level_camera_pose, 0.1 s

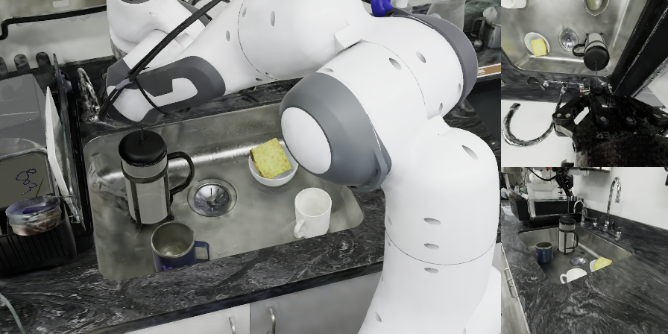R -204 789 901, -15 91 40, -94 0 -35, 26. Camera 1001, 1 75 67, 100 -1 0
R449697475485591540406500465026

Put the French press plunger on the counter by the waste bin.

R448697477484589543406501465000
